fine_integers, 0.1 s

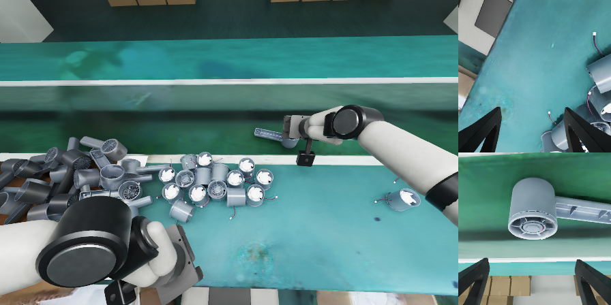R 621 -232 110, 57 -3 -82, 8 100 1, 79. L 250 82 145, 5 -6 -100, 84 54 1, 56. Camera 259 -25 581, 50 4 -87, 2 -100 -3
62080,-23215,10986,1016,25375,-138,7868,24993,8150,14518,14784,26928,-406,5605

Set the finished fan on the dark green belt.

61485,-23140,11431,894,25551,-168,7968,25017,8147,14541,14785,26920,-399,5622
